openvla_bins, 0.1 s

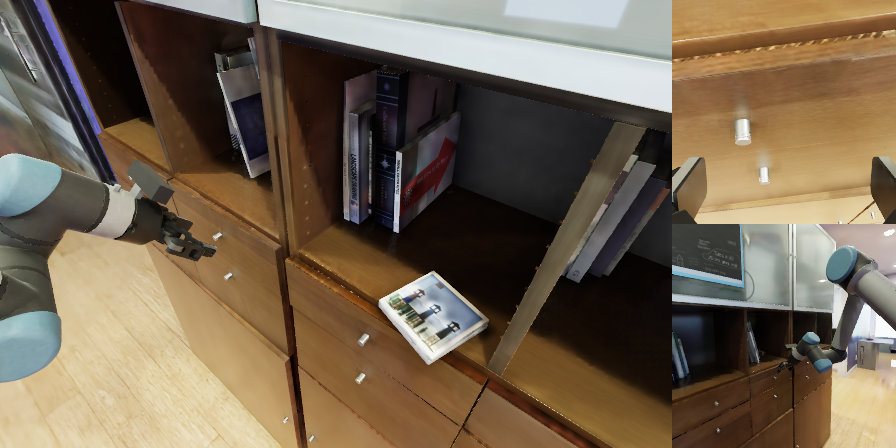R -255 27 677, 45 26 85, 69 50 -52, 85. Camera 430, 0 -77 -64

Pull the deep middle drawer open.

124 133 133 130 128 123 255
